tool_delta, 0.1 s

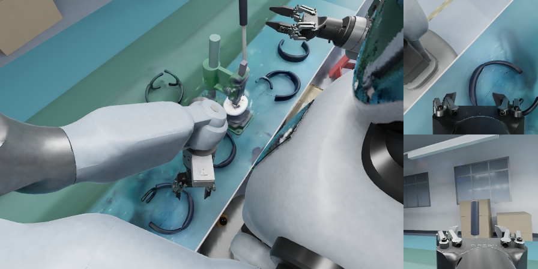R 176 344 549, -96 -5 29, 28 7 96, 71. L -34 656 161, -11 96 -25, -99 -13 -7, 72. Camera 753, -1 87 50, 100 1 0

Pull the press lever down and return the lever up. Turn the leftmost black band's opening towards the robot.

R500500500500500500498 L495496502498500504497
